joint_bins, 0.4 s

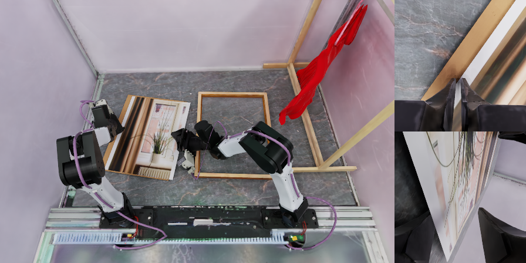R joints 47 123 61 31 -28 -108, 330 129 33, 16 88 -45, 6 45 89, 54. L joints 14 99 46 8 -1 -14, 395 401 26, 69 19 -70, 42 -89 17, 8. Camera -163 10 952, 50 3 -87, 0 -100 -3

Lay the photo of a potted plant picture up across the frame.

128 128 128 128 128 128 159 128 128 128 128 127 128 24
